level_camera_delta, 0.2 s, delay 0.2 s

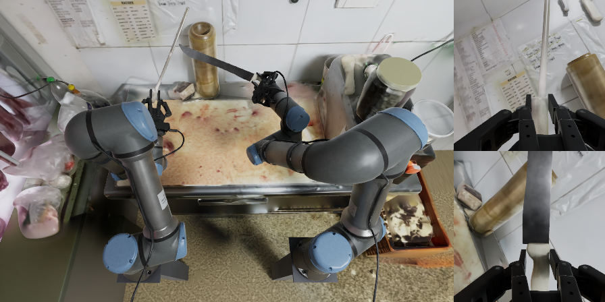R 105 787 768, -39 26 88, 45 -78 43, 34. L -301 765 680, 1 -38 93, 89 43 17, 25. Camera 1092, -2 88 48, 100 2 0

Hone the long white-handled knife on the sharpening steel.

R504496500504502497466 L496498499501500496475
